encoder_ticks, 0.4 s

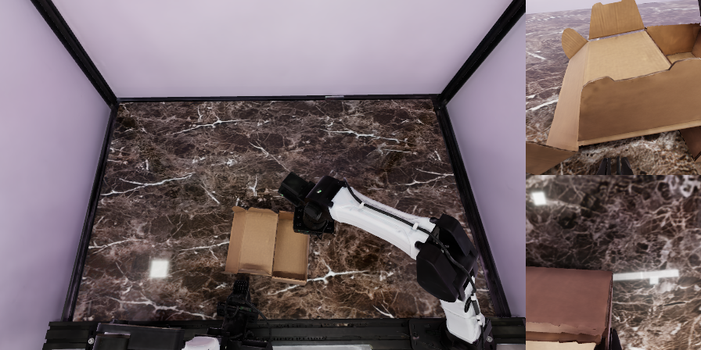R joints 54 129 103 -64 0 58, 274 -69 40, -1 0 -100, -14 -99 1, 2. L joints -95 113 35 9 -71 -67, 135 111 29, 93 -19 -31, -21 -98 -2, 3. Camera 40 58 908, 42 0 -91, -1 -100 -1
2664,3512,3215,1315,2049,2704,2,968,3334,2445,2148,1242,1291,3

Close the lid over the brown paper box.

2664,3512,3215,1315,2049,2705,0,1032,3371,2418,2388,1289,1476,3
